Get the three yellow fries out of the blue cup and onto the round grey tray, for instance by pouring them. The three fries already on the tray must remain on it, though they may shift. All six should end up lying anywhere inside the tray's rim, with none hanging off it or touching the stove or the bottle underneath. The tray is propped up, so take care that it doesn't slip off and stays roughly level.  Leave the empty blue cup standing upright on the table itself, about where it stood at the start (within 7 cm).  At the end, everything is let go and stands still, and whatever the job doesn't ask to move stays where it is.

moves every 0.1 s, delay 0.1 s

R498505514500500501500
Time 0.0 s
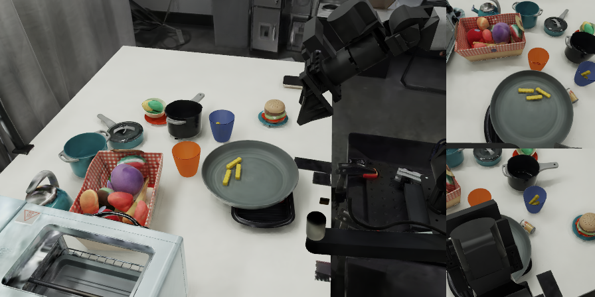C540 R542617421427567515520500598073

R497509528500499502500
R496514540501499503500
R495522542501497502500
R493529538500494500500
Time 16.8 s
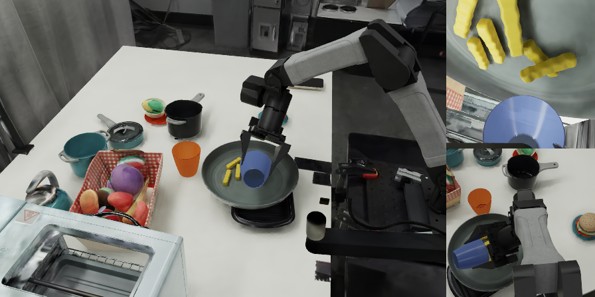C540 R520654417467570437594526479065

R501499499496501497490
R501499500498501498490
hold
hold
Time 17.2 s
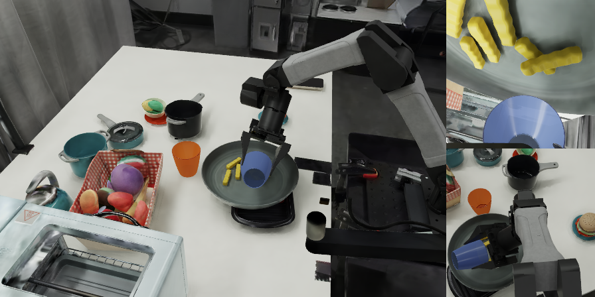C540 R521654417468568434595523478065

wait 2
R500501498507497505490
R501504495514493509490
R503504492520490512490
R504502490525488515490
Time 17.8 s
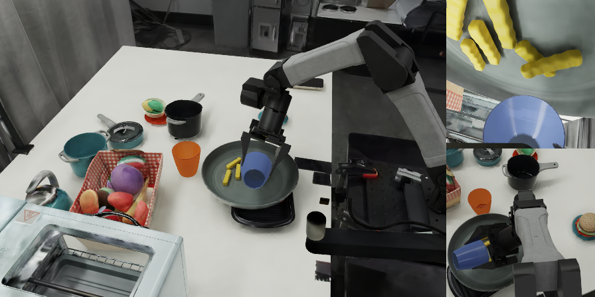C540 R521655417468569436595525479065

R503496490528487517490
R501494493529487519490
R501497497530487519490
R502500499530488518490
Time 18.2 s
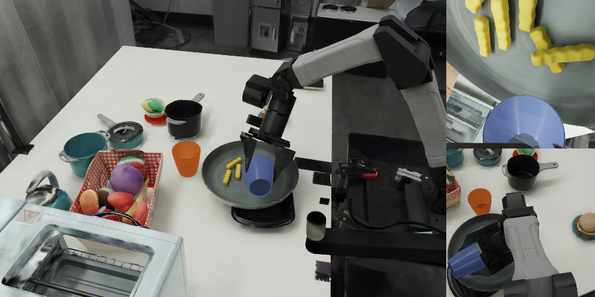C540 R523655412465577446592539496065

R502500499530488517490
R502499499530488517490
R501494500530487518490
R501491501530488518490
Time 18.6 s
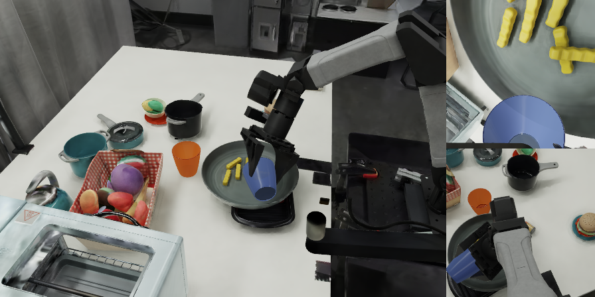C540 R525655410460582460585550517065

R501488503530488518490
R501486504529488518490
R500487506529488518490
R499488507529488518490
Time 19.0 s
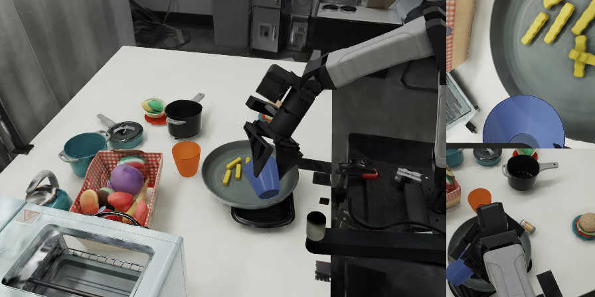C540 R526652408451583474574556538065

R495491517529488517490
R492492527530489517490
R487493540528489517490
R486494547527490516490
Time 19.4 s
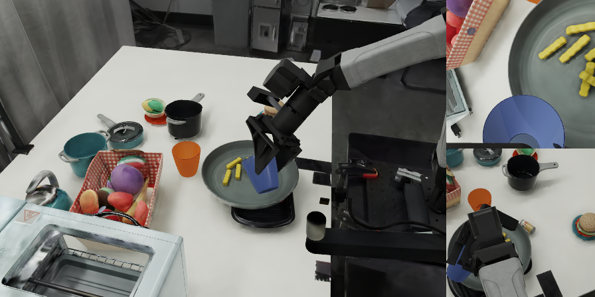C540 R525651411442580485560555559065

R487493546524492514490
R486495546522492513490
R485496545520491511490
R483498548520491511490
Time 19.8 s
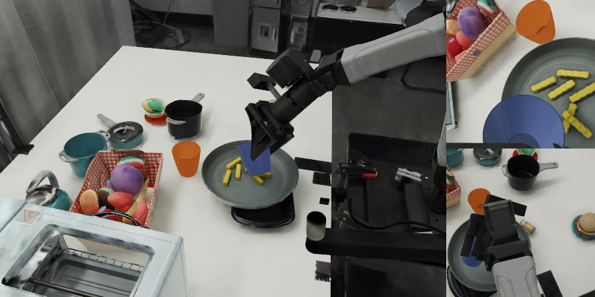C540 R522649424433574495549549572065

R485497539516493509490
R484495537516492509490
R482493538515491510490
R480492544516491511490
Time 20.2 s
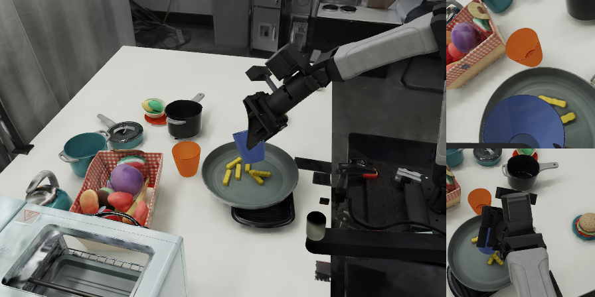C540 R519651436429571500542543580065

R484494538514493509490
R485494538514493509490
R484494538515492509490
R482494543516491510490
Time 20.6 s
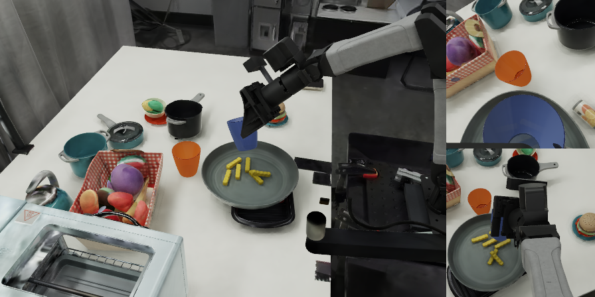C540 R516651448425566503536538586065

R485495537514493508490
R486495538514493508490
R485495538515492509490
R483495543516491510490
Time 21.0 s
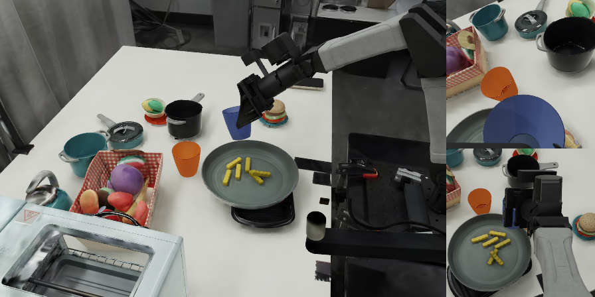C540 R512651460421561504529531590065

R487495537514493508490
R487499538515493509490
R485502537517492509490
R483505541518491510490
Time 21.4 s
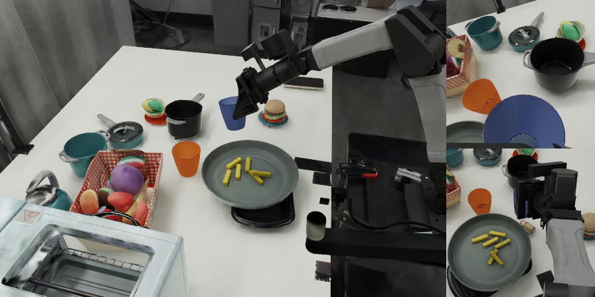C540 R509652472417555506523524594065

R487504534516493508490
R488510531517493509490
R486516527519492511490
R483521526520491512490
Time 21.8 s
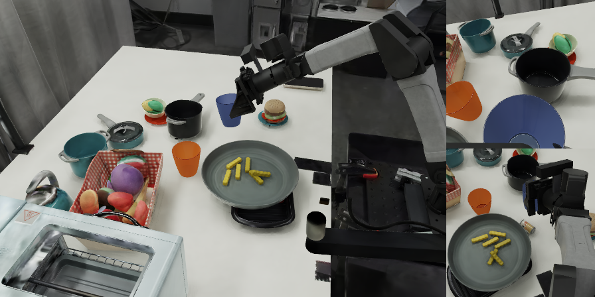C540 R507657482413549506516515598065

R485526519516493509490
R488524513512495507490
R489517508509497506490
R490511505508498505490
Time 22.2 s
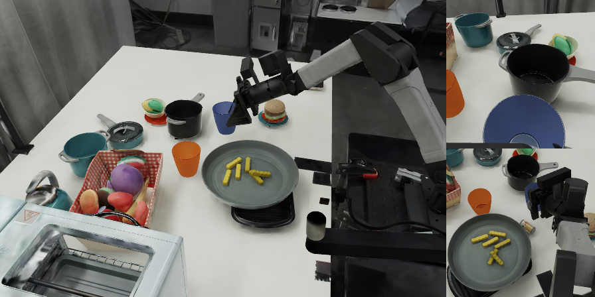C540 R504668486410544505509508599065

R491509504507499504490
R493508503507499503490
R494508502506499503490
R495509502505499502490
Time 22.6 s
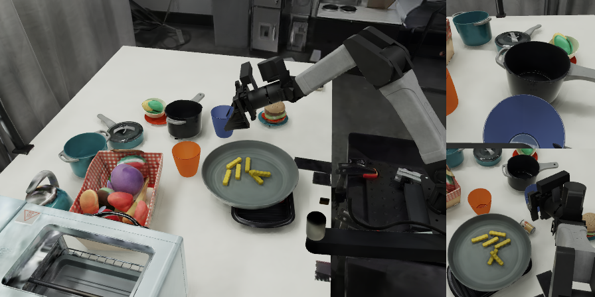C540 R503672487409541506509505599065

R496509501505499502490
R496510500504499501490
R496510500504499501490
R496507500504499502490
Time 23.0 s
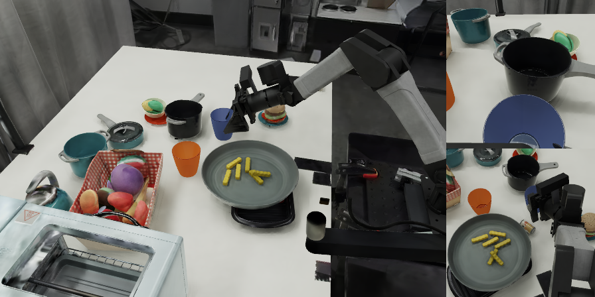C540 R502675487409541506509505600065

R496504501505500502490
R496501500505500502490
R497501500504500501490
R499503500503500500490
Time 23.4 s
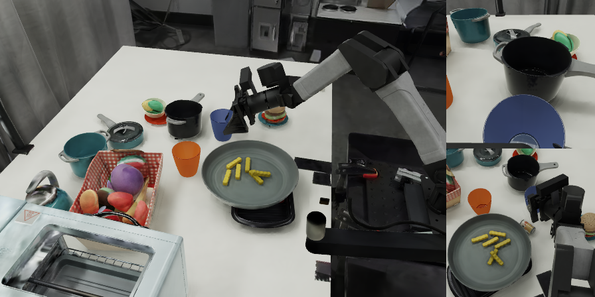C540 R502675488409540506508504600065

R499503500503500500490
R499503500
R500504500
R500504499
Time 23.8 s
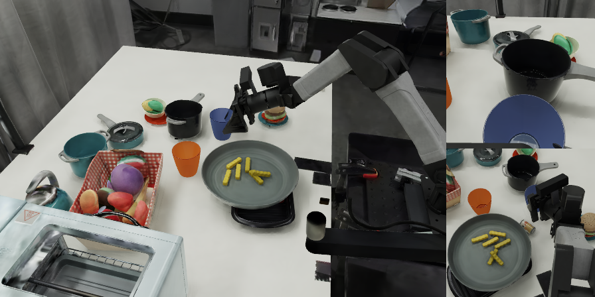C540 R501675488408539506508502600065

R501505498
R501504499
R501502499
hold
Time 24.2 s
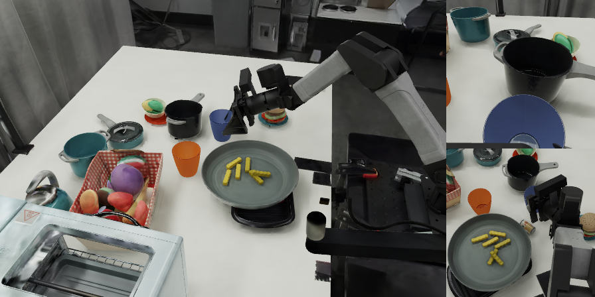C540 R501676488408539507508501600065

hold
hold
R501500500500500500514
R501500500500500500510
R501500500500500500509
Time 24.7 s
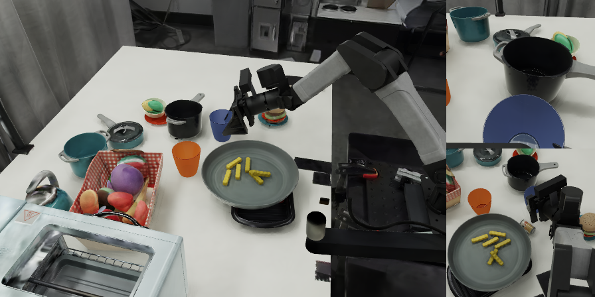C540 R501676488408539507508501600070

hold
R501497501
R501496501
R506490500
R511483499
R520469499
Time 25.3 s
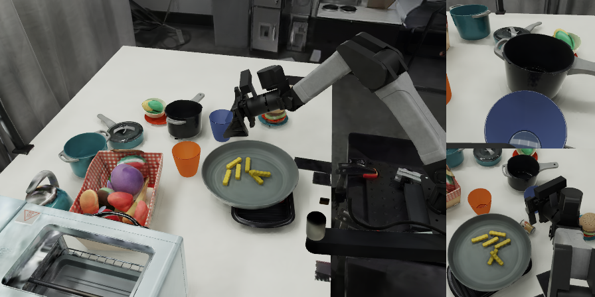C540 R503678487409541507508502600075

R524450501
R531427504503500504500
R535415504503499505500
R525435501502498504500
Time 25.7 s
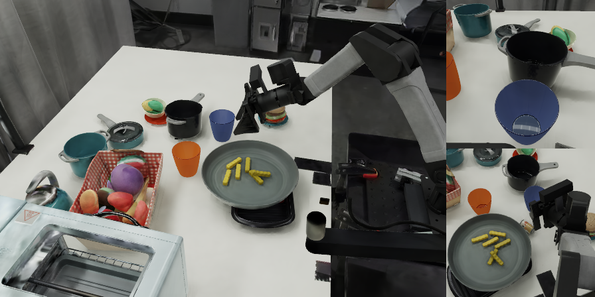C540 R511670486410542508510502599075

R514461498501497502500
R506488493498497500500
R504502490496497498500
R503500491497497498500
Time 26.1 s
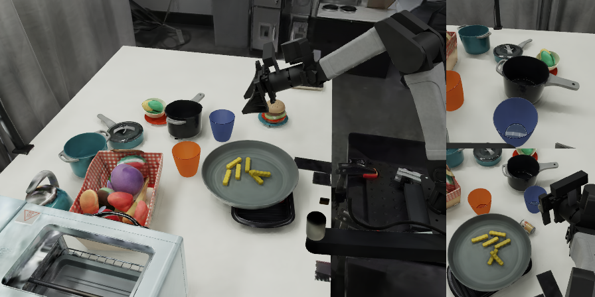C540 R516657489408538510511499599075

R502498493497497499500
R501496494
R500494497
R499492500
